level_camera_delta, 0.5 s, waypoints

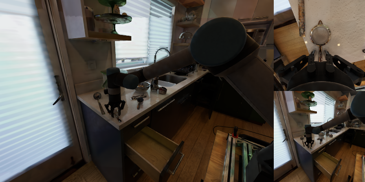R -131 412 615, 0 100 0, 86 0 52, 35. Camera 432, 1 37 93, 100 -2 0

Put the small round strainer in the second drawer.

R500499499500500500499
